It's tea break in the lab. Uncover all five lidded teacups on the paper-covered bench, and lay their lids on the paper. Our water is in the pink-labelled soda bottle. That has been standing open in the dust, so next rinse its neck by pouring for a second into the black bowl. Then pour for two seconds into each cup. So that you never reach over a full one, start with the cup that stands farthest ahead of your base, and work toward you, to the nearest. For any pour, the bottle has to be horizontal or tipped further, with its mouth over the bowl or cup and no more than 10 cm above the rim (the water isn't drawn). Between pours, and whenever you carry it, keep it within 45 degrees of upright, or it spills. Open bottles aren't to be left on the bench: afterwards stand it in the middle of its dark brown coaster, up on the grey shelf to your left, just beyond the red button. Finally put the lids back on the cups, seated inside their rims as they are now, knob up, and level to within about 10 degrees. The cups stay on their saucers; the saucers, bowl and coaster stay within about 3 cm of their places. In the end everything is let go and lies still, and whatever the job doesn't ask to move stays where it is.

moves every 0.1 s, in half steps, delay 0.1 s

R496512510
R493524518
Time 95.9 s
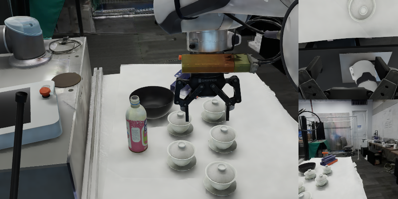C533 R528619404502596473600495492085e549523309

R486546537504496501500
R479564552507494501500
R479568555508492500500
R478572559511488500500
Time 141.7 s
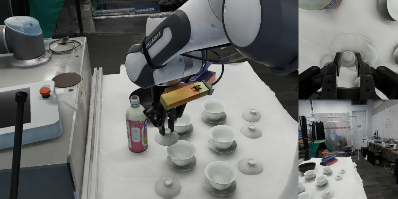C533 R505652439503600498585499552024e544530344

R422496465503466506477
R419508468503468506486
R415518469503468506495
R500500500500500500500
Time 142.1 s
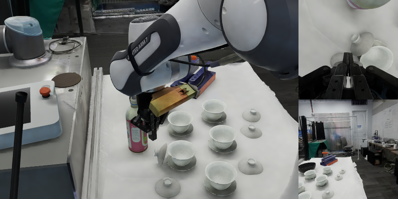C533 R494652432503600498576499566000e543529341

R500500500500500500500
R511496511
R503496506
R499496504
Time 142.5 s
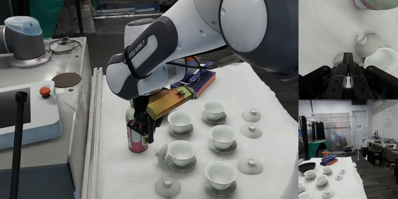C533 R493653431503600498575499567000e542529341

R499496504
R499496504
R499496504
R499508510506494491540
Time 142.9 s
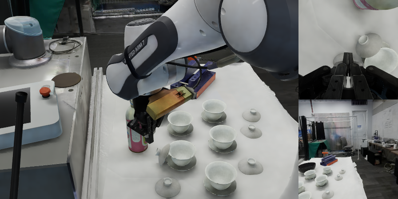C533 R493653431503600498575499567000e542529341

R499518516511490483540
R499532518517486472540
R493544521518484465537
R487552521521482462528
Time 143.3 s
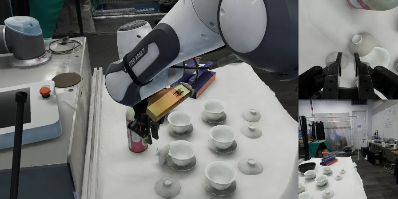C533 R496654432513599504570488571023e541529342

R486554526521482462520
R489552528522482460512
R493550533522482460500
R496548535521482462500
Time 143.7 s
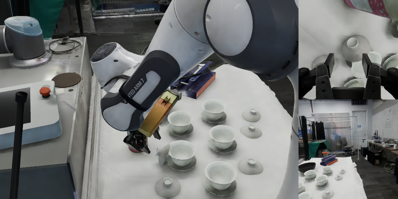C533 R496660434532593518556466575048e537532345

R496546535518484465500
R494542534517488472500
R493538533511494480500
R492532528508496489500
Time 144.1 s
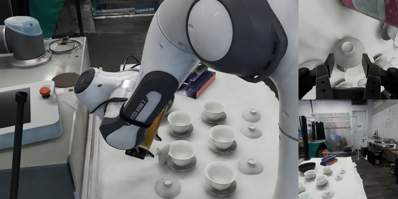C533 R498665436546584530542450576048e533535350

R493530527506498491500
R496528524506498494500
R496528521506498494500
R493528518504500496500
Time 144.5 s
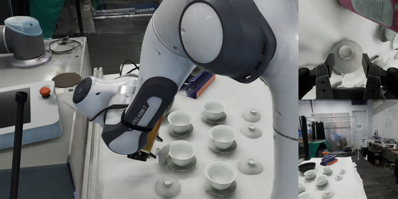C533 R499667438549581532538447575048e531537352

R489524517
R486520514
R483518514
R484516513
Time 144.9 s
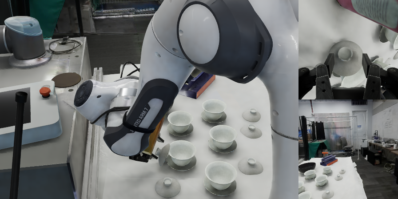C533 R500669439549581533538446575048e531537353

R484516513
R484516513
R487516510
R490512507
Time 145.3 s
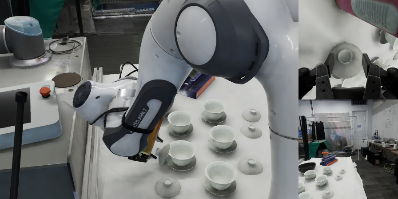C533 R499669439550580533538445575048e530538354

R496506504
hold
R501496501
R501496499
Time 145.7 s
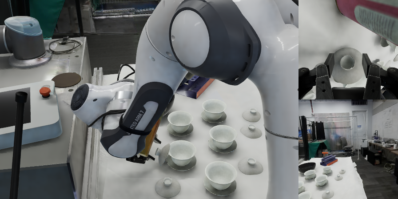C533 R498671440550580534538445575048e529540355

R503496497
R503496497
R503496497
R503496497
R503496497
R503496497
R503496497
R503496497
R503496497
R501498496
R501498496
R501500496
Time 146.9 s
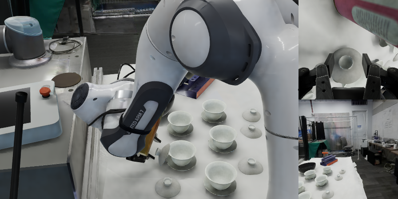C533 R498671441550580534538445574048e529539355

R501500496
hold
hold
hold
R501502496500498500460
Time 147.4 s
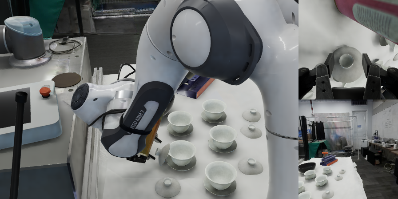C533 R498670440550580534538445574048e529539355

R503506492500498500460
R501506493500498500460
R500504494500500500464
R497502500501500501473
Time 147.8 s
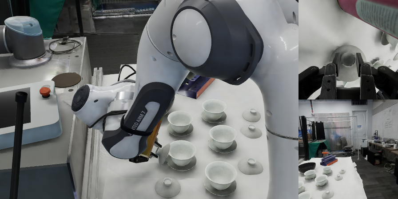C533 R499671439551579534537445575026e529539355

R497502500501500501475
R497502500501500501475
R497502500501500501475
R497502500
R497502500
R497502500
R497502500
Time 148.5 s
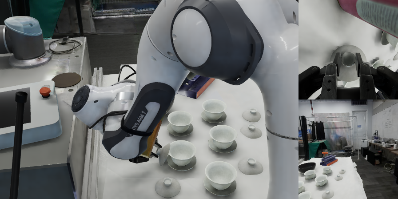C533 R499671439551579534537445575025e529539355

R497502500
hold
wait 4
R490492501499500504490
R482480501497500506490
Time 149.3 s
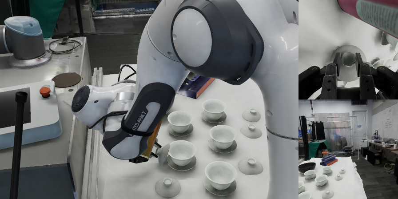C533 R499671439550580534537445574025e529539354

R476476499494502520490
R475474494490504533490
R479476490486504542490
R489478486485504547490
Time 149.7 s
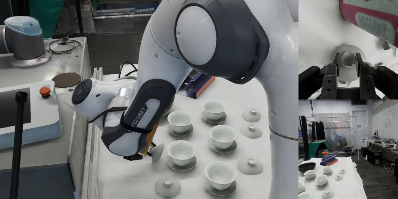C533 R494669439541585533544450575025e531537353

R491480483489502548490
R491484480490502550490
R489486477493502550490
R487488476495502548490
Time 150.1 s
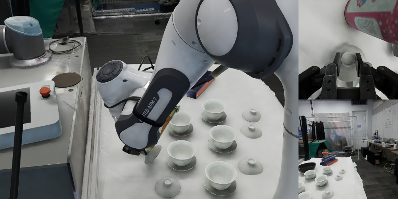C533 R491668438518594529556466576025e537534349

R487488476500502548490
R487490476503502548490
R487490476507504547490
R489492477509508545490
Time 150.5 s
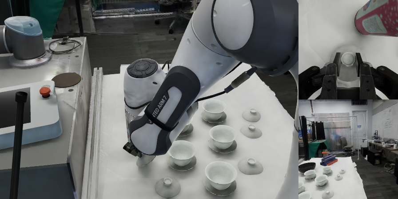C533 R487667435492595529564483574025e542532347

R487494476513512544490
R486498477516514541490
R486508477516520535490
R487518482511522528490
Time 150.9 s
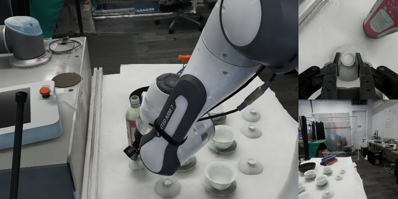C533 R484667431472589537572494570025e543531347

R484524487510522521490
R486528497507516513490
R493530507503512506490
R500530514503508500490
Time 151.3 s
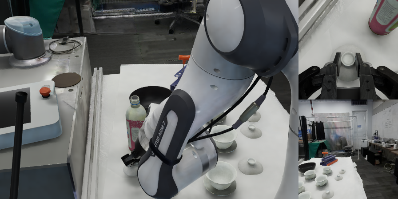C533 R481669426465583544579501562025e539533349

R506530520503506500490
R504530518
R504528518501504499490
R504524518
